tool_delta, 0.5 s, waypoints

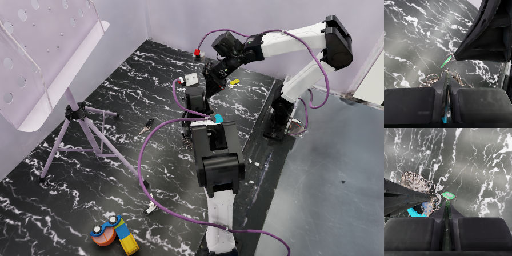R 55 729 737, -69 72 -6, 17 24 95, 2. L 37 739 693, 9 36 93, 93 -35 4, 2. Camera 844, 0 79 62, 100 0 0

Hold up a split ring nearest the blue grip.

R500497505501508501498 L499496500497500483498
